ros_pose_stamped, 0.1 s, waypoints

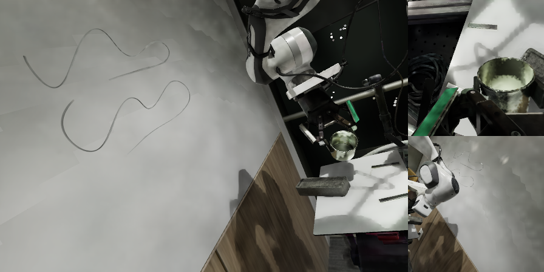R 309 -16 152, -25 47 -84, 94 32 -11, 61. Camera 239 607 434, 58 -79 -18, -77 -47 -44
pose: {position: {x: 0.3088, y: -0.0161, z: 0.1515}, orientation: {x: -0.573, y: -0.770, z: -0.119, w: 0.254}}
gripper: {position: 0.0608}

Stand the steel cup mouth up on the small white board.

pose: {position: {x: 0.3039, y: 0.0083, z: 0.1537}, orientation: {x: -0.526, y: -0.750, z: -0.194, w: 0.352}}
gripper: {position: 0.0203}
